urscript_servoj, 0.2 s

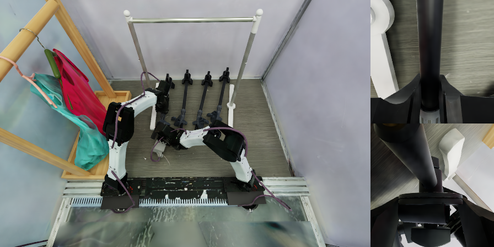R joints 60 119 66 11 17 -106, 328 105 50, 60 47 -65, 13 74 66, 74. L joints -27 126 97 -38 -10 -18, 440 109 30, 41 -1 -91, -10 -99 -3, 20. Camera -111 -19 849, 49 0 -87, -3 -100 -1
servoj([1.0441, 2.0721, 1.1515, 0.1865, 0.2965, -1.8495]) # right
rq_move(37) # right
servoj([-0.4654, 2.1906, 1.6892, -0.6668, -0.1671, -0.3164]) # left
rq_move(196) # left

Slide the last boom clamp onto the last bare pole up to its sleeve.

servoj([1.0419, 2.0860, 1.1382, 0.1838, 0.3192, -1.8510]) # right
rq_move(157) # right
servoj([-0.4658, 2.2010, 1.6903, -0.6696, -0.1442, -0.3327]) # left
rq_move(255) # left
